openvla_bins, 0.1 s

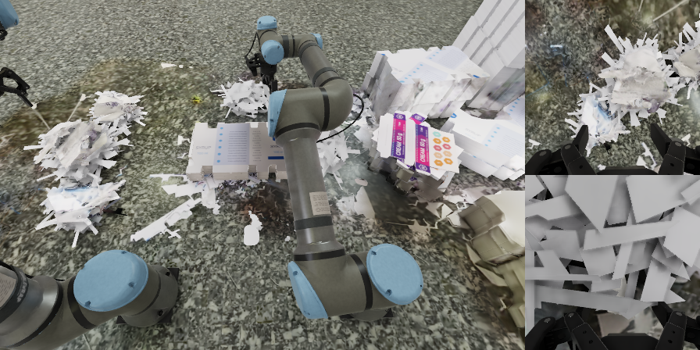R 29 -394 1170, 2 56 83, -37 -76 53, 88. L -687 -165 677, 0 57 82, 48 -72 50, 88. Camera 744, 0 -57 -82

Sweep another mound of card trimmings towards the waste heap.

123 129 127 128 127 127 255 128 128 128 128 128 128 255
